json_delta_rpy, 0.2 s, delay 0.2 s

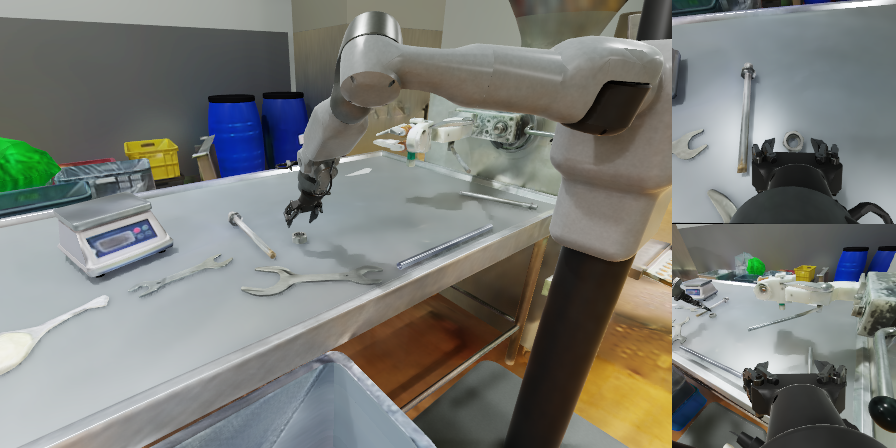R 294 -437 270, 74 34 -58, 41 -91 -1, 89. L 652 361 68, 57 -9 -82, -15 -99 0, 73. Camera -189 867 506, 72 -56 -41, -61 -79 -1

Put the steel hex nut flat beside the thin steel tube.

{"left": {"position": {"x": -4.8, "y": 0.6, "z": 0.1}, "rotation": {"roll": 0.1, "pitch": 0.1, "yaw": -2.2}, "grip": 0.82}}
